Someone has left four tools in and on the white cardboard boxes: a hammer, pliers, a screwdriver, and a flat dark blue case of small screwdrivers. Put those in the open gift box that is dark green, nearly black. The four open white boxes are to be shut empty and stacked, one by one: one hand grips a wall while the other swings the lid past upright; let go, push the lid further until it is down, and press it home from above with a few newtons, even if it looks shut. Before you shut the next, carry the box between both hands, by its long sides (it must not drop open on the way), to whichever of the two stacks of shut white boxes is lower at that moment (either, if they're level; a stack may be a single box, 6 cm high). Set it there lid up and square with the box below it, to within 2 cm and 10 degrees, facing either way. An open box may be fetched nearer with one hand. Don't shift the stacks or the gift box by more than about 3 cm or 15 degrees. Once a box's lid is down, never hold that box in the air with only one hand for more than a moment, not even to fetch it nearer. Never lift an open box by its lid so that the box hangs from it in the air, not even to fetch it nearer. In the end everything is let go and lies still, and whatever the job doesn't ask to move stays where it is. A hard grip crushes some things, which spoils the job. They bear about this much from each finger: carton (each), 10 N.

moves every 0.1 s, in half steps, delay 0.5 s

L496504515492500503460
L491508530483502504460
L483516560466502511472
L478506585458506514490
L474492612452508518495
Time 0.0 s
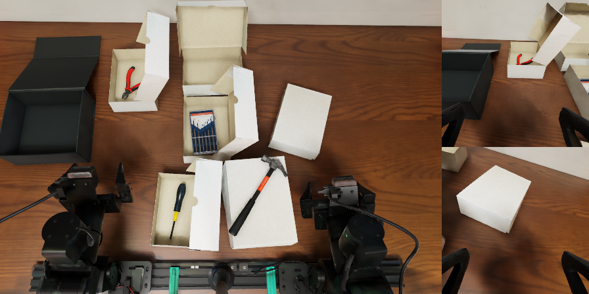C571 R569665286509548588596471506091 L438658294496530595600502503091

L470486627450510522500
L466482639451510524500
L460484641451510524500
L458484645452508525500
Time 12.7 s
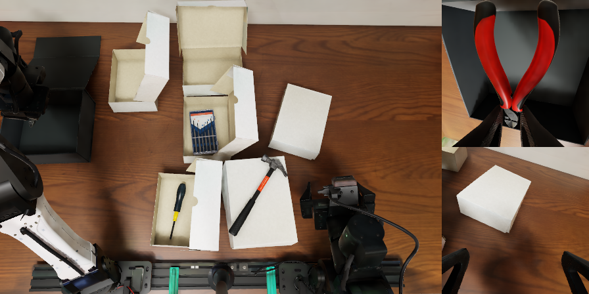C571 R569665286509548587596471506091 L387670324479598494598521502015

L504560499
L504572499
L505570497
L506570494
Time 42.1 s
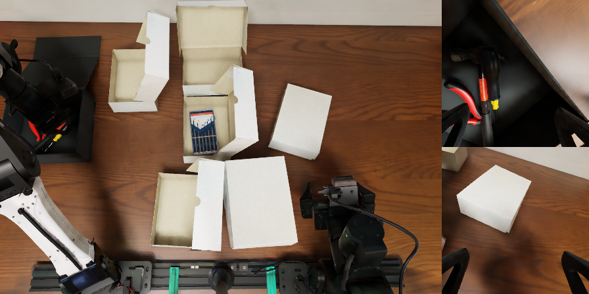C571 R569665286509548587596471506091 L403678326520597489575478437082

L664470481503450508500
L664474486504448507500
L663476484504446507500
L658484495504444507500
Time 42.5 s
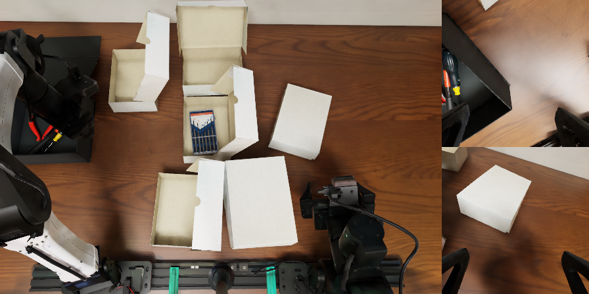C571 R569665286509548587596471506091 L424665317515599493583483446083

L654492507506442508500
L647510531506442508500
L643528555504440507500
L620538556504446507500
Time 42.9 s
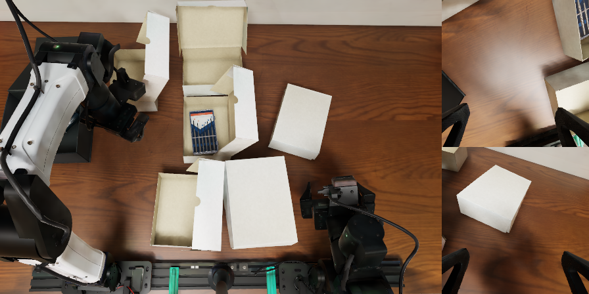C571 R569665286509548587596471506091 L452664314512599493591486460083

L601540550506452506500
L567526535507466503500
L542514527510476500500
L522494519510484500500
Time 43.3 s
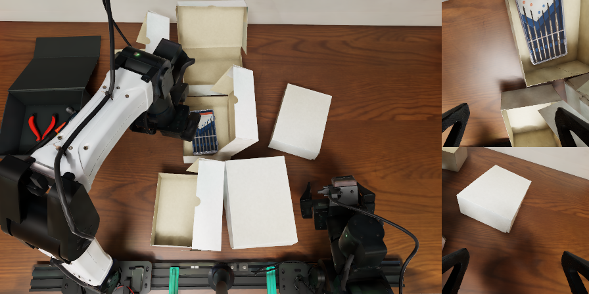C571 R569665286509548587596471506091 L481668316508600494598491482083

L517484515509490499500
L516482509507496500500
L516482509507498500500
L516482509507498500500
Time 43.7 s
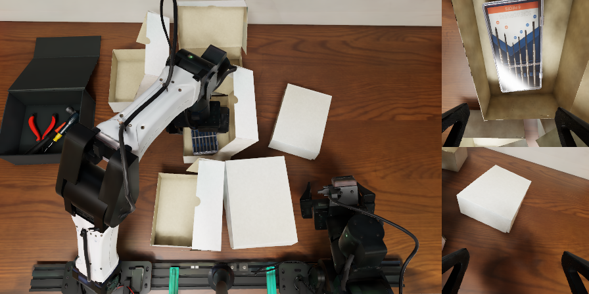C571 R569665286509548587596471506091 L492678321505600494600495500083

L517482510507500500500
L514484507506500498500
L508490504
L500496500
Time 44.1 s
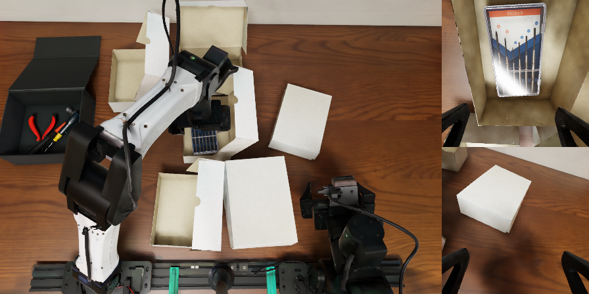C571 R569665286509548587596471506091 L492678321505600495600495503083

L500496500
L500496500
L500496500
L500496500
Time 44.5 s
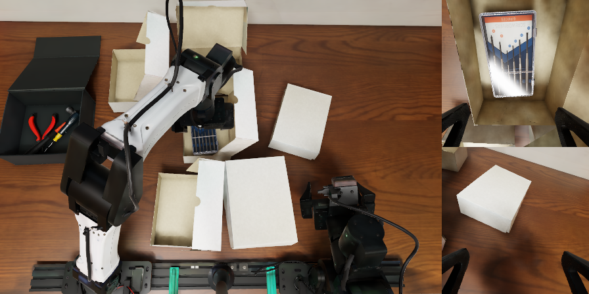C571 R569665286509548587596471506091 L494677323505600498600495503083

L500496500
L500496500
L500496500
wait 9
L498496501502500492500
L497496502500502483500
L496506498499502481500
L493518493496502483500
L494538492493502497500
L498550489492502510500
L497558492493500512500
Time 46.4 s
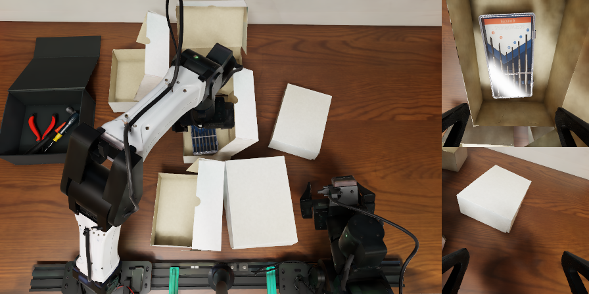C571 R569665286509548587596471506091 L495676324508600500600492503083

L494572492493500514500
L492580488490500514500
L486580483488498515500
L487574485488498515500
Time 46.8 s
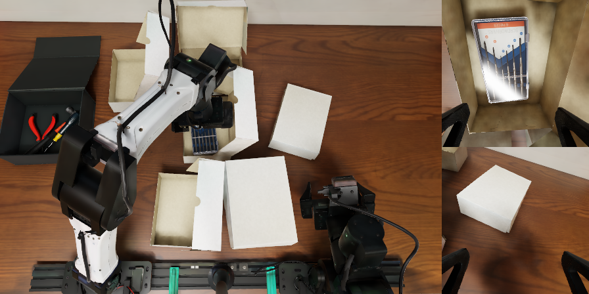C571 R569665286509548587596471506091 L495677324513599501599487502083

L487570485488498515500
L487570485490498514500
L487568485491498511500
L486566483491498511500
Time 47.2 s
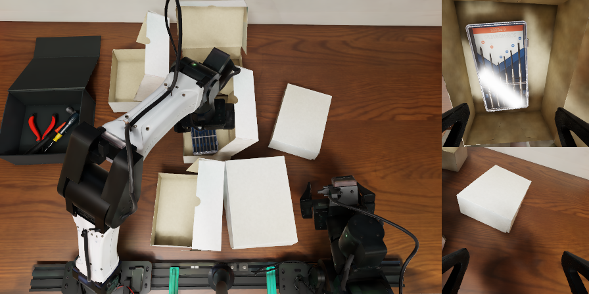C571 R569665286509548587596471506091 L496682325510599503600490501083

L486566483490498509500
L485564481490498509500
L484560480488498508500
L487554480488498508500
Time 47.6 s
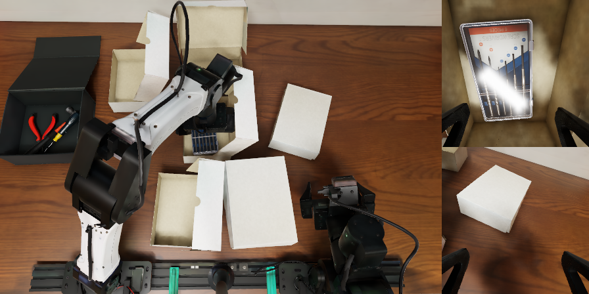C571 R569665286509548587596471506091 L496686325507600502600493501083

L488548482488498508500
L488546482488498508500
L488544482488498508500
L488544482488498508500
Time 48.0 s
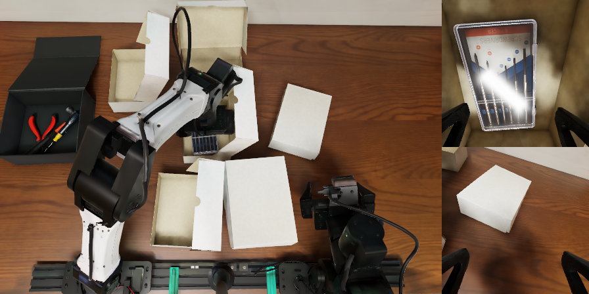C571 R569665286509548587596471506091 L496690325506600503600493501083

L488542482488498508500
L489536483490498507500
L491526487493500504500
L491526487493500504500
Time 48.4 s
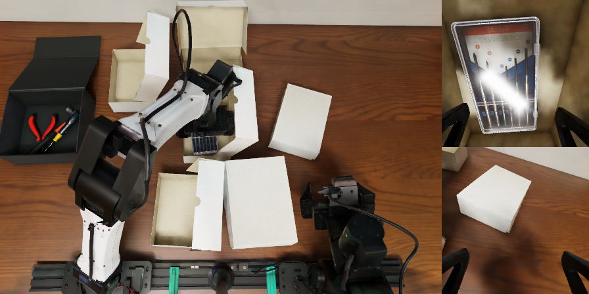C571 R569665286509548587596471506091 L496691325506600503600494501083

L491508487493500504500
L492492488494500502500
L493456490494500494500
L493418490495500486500
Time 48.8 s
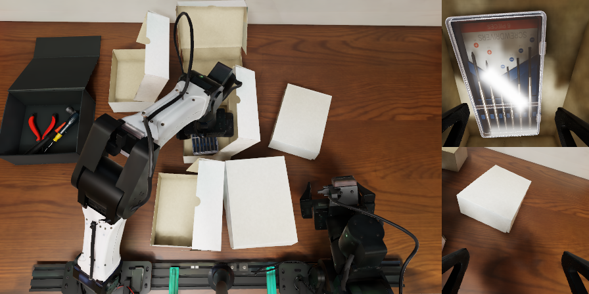C571 R569665286509548587596471506091 L495693325505600501600495502083

L496382505502500474500
L495346521510500464500
L496356534517498464500
L505384533519500468500
L516434520516504477500
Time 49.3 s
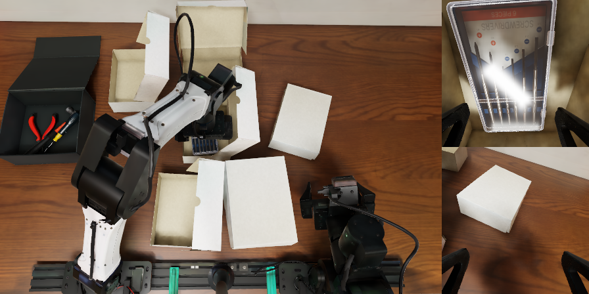C571 R569665286509548587596471506091 L494692320503600494600497502083

L519464514510504483500
L515468512510504486500
L511468509509504489500
L509468506508504490500
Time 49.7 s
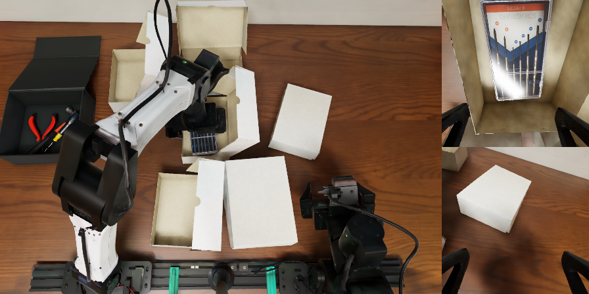C571 R569665286509548587596471506091 L491680321511599494599489505083

L506468506508502490500
L506468506508502490500
L506466506508502490500
L506466506507502493500
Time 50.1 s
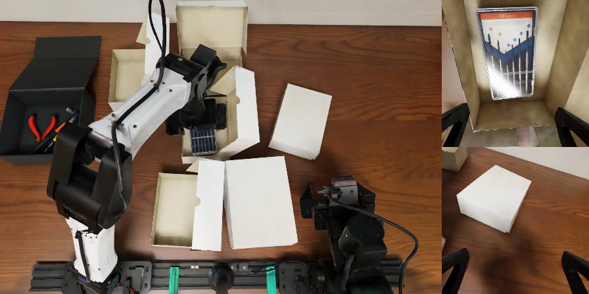C571 R569665286509548587596471506091 L492679322515599495599485504083

L504470507507502493500
L502480506504500495500
L499490506
L499496506
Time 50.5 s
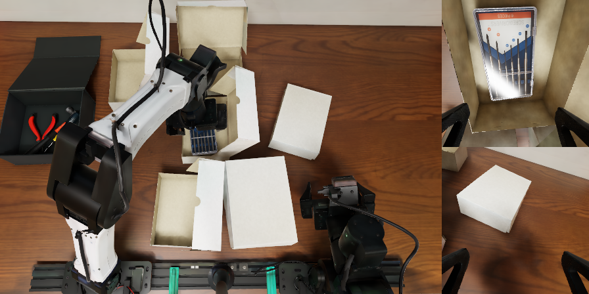C571 R569665286509548587596471506091 L493679322516599495599484504083

L499496506
L501496504
L501496504
L501496504
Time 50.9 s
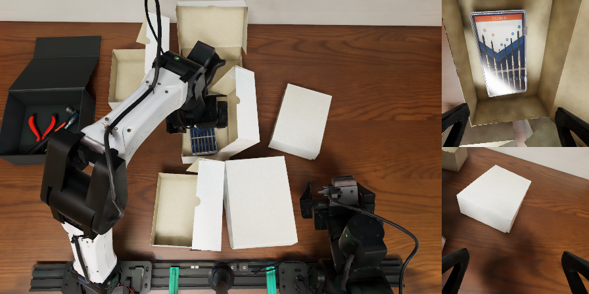C571 R569665286509548587596471506091 L493675322520598498598480502083

L501496504
hold
hold
hold
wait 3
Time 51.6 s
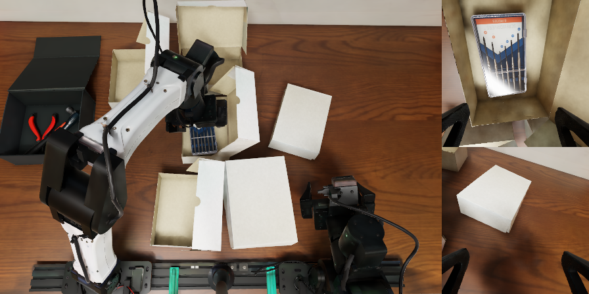C571 R569665286509548587596471506091 L493675323520598498598480502083

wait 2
L502514499500500507500
L501524497499500513500
L502544496500500522500
L502564496499498530500
L503578493497500528500
L502580496498498526500
L496568498499498520500
L493566490496498519500
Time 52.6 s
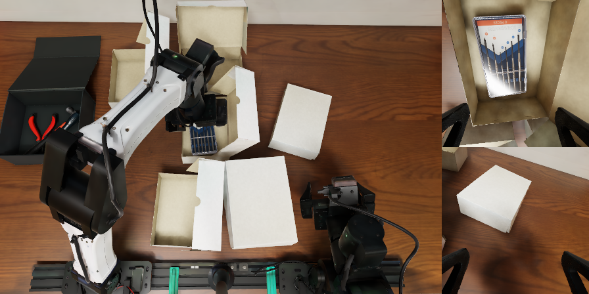C571 R569665286509548587596471506091 L493674323519598499598481502083

L493566486495500518500
L493568483492500517500
L493570478491500516500
L492572477491500516500
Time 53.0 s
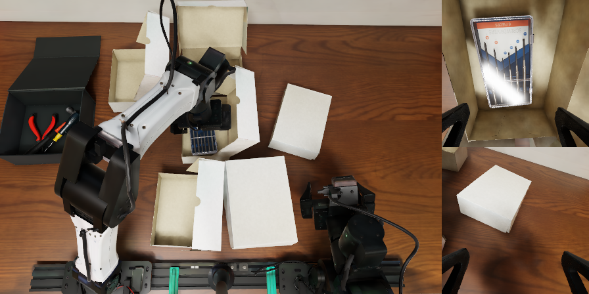C571 R569665286509548587596471506091 L494681324510600500599490502083

L492568477492500513500
L492568474492502513500
L492562474492502513500
L492560474492502513500
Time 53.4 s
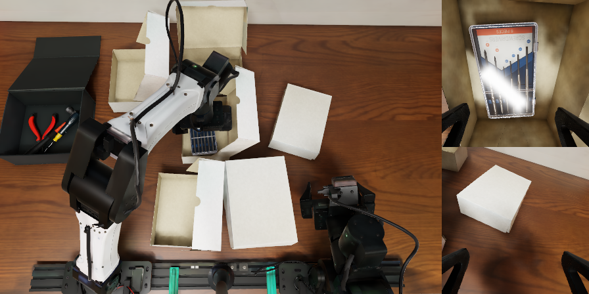C571 R569665286509548587596471506091 L494685325506600501600494503083

L492552474493502512500
L492548474492502510500
L492544474491500511500
L493542476492502510500
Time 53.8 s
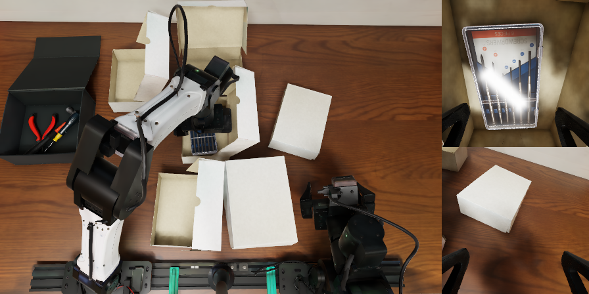C571 R569665286509548587596471506091 L494690326505600501600495503083

L493542476492502510500
L493542476492502510500
L494534480494500509500
L493524486496500508500
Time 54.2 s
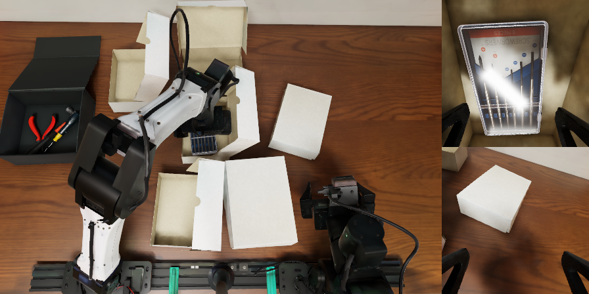C571 R569665286509548587596471506091 L494691325505600501600495503083

L490514492496498505500
L491510497
L491508497
L493506497
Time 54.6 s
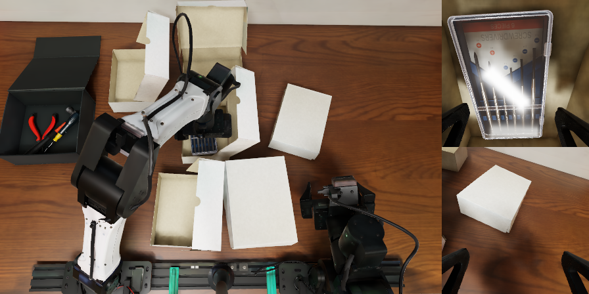C571 R569665286509548587596471506091 L494694324503600500600497502083

L493506497
L493504497
L494504499499500503494
L494504499499500503494
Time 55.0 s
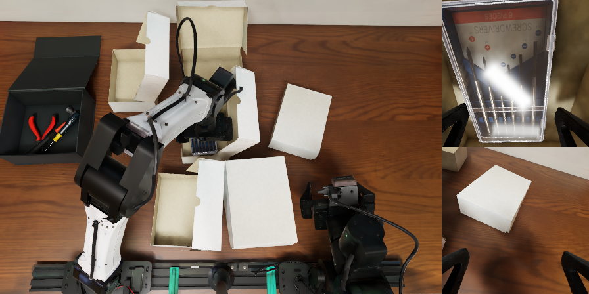C571 R569665286509548587596471506091 L494695323501600499600499502083

L497502499500500500488
L499496503502500499488
L502494503502500499488
L502494503501500497494
L502494503501500497494
L502494503502500499494
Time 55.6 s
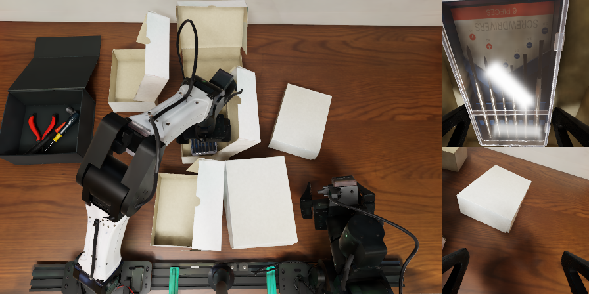C571 R569665286509548587596471506091 L493697322499600498600501502073

L502494503502500499504
L502494503
L502494503
L502494503
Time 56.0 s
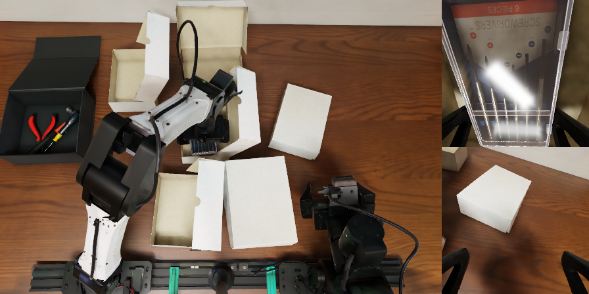C571 R569665286509548587596471506091 L493697322499600498600501502073

L502494503
L502494503
L502494503
L502494503
L502494503
L502494503
L502494503
L502494503
L502494503
L502494503
L502496503
L502496503
L502496503
L502496503
L502496503
L502496503
L502496503
L502496503
L502496503
L502496503
L504486507
L504476509
L507454514503500493500
L507438517503500491500
L505422514503500483500
L507406514506502477500
L508388512509502470500
L508378512509504467500
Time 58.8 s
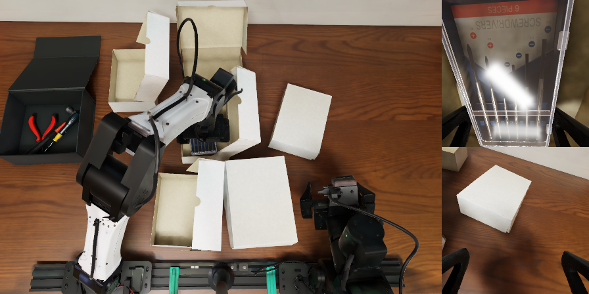C571 R569665286509548587596471506091 L493695322499600497600501503073

L494384502510504472500
L478394493509504477500
L440420473505504487500
L410444460504504492500
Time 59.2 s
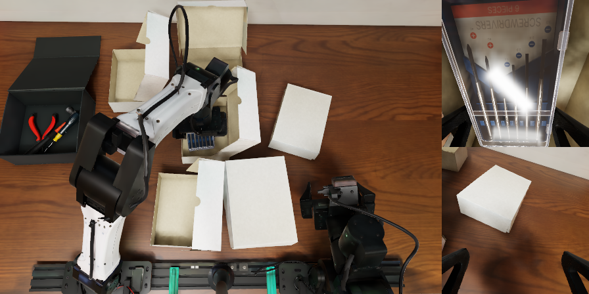C571 R569665286509548587596471506091 L491688323502600495600498504073

L378466445501506497500
L364482438498506501500
L355490450499508503500
L354494466501510504500
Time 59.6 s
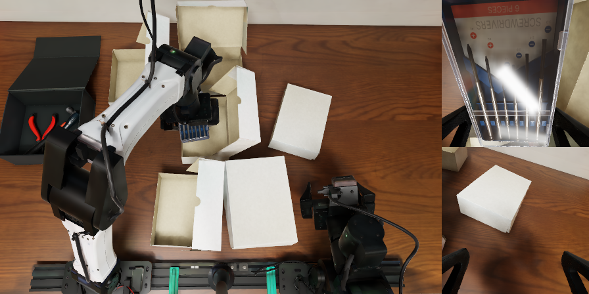C571 R569665286509548587596471506091 L487672323512599498599488505073

L350496488501512504500
L347502502500514507500
L347502509500516507500
L348502518498516508500
